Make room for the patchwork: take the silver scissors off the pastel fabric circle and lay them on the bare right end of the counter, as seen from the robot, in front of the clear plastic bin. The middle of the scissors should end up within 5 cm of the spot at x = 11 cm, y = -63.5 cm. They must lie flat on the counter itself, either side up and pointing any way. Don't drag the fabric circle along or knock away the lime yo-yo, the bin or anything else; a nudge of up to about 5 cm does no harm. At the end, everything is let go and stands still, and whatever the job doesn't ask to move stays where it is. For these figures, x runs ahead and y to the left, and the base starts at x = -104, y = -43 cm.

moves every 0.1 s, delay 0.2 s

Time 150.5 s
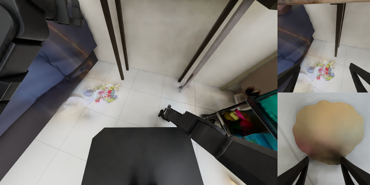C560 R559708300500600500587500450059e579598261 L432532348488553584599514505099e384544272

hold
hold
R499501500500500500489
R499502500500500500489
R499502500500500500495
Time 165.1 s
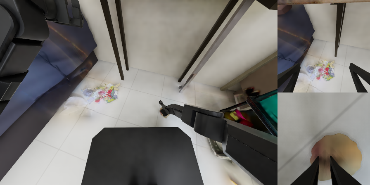C560 R561707313493599513585499553020e577590275 L432532348488553584599514505099e384544272

R500502499500499501490
R501502499500500500484
R501502499500501499491
R500502499
R500502498
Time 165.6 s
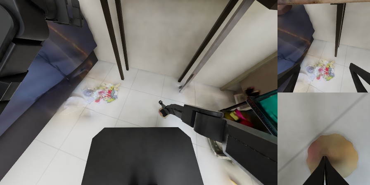C560 R560707313492599513585500553000e577590275 L432532348488553584599514505099e384544272

R500502499
R499502499
R500502499
R499502499
R499502499
R500502499
R500502499
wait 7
R501500499
hold
R501497499
R500495499
R501491500
R504488504
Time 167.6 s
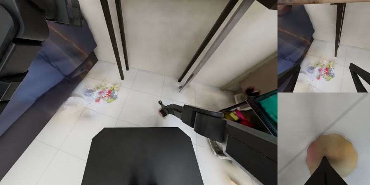C560 R559707312493599512585499553000e578590274 L432532348488553584599514505099e384544272

R503490506
R499495506
R499497505
R501497505
R501497505
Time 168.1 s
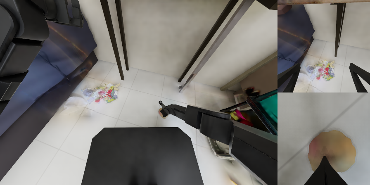C560 R560704311493599512584499554000e583589273 L432532348488553584599514505099e384544272

R500497505
R502498504
R504499504
R504499504
R502500503
hold
